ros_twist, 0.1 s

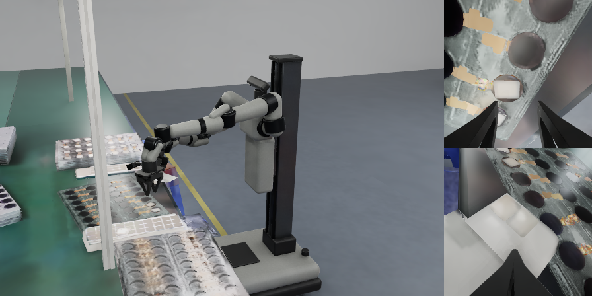R 580 98 40, 37 82 -44, 92 -25 31, 0. L 631 301 58, 0 0 -100, -82 -57 0, 38. Base. Camera 933 1930 835, -32 -88 -34, -94 34 0

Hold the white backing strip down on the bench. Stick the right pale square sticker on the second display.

right_twist: {linear: {x: 0.000, y: 0.000, z: 0.000}, angular: {x: 0.00, y: 0.00, z: 0.00}}
right_gripper: {position: 0.000}
left_twist: {linear: {x: 0.013, y: -0.165, z: 0.015}, angular: {x: 0.01, y: -0.21, z: -0.13}}
left_gripper: {position: 0.038}
cmd_vel: {linear: {x: 0.000, y: 0.000}, angular: {z: 0.00}}
